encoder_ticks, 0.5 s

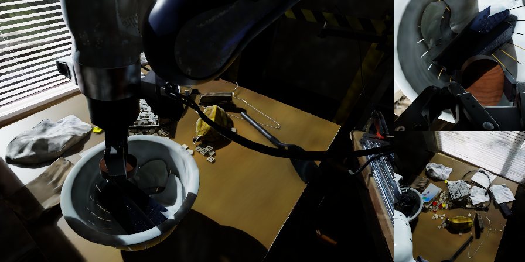R joints -17 39 41 -90 -29 124 8, 687 202 193, 8 6 -100, -42 91 3, 52. Camera 479 465 545, 17 -74 -65, -97 -24 2
1853,2494,2517,1020,1722,3464,2135,52

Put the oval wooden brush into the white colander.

1779,2485,2469,752,1635,3927,2187,12
